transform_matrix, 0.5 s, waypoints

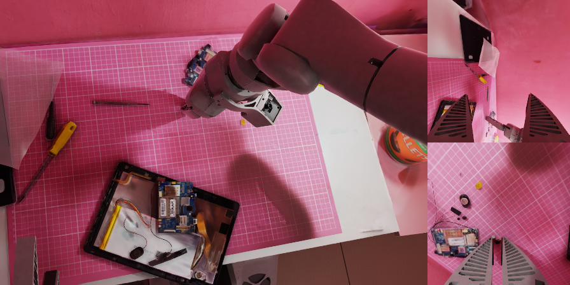R 606 0 19, 15 18 -97, -78 63 -1, 17. L 360 254 180, 93 -2 -36, 36 -1 93, 119. Camera 370 124 739, 21 -21 -96, -16 -97 18
right matrix: -0.607 -0.780 0.154 0.606 -0.758 0.626 0.184 0.000 -0.240 -0.005 -0.971 0.019; gripper: 0.017
left matrix: 0.018 0.361 0.932 0.360 1.000 -0.008 -0.016 0.254 0.002 0.932 -0.361 0.180; gripper: 0.119

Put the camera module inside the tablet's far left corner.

right matrix: -0.608 -0.779 0.153 0.602 -0.756 0.627 0.187 -0.003 -0.242 -0.002 -0.970 0.039; gripper: 0.013
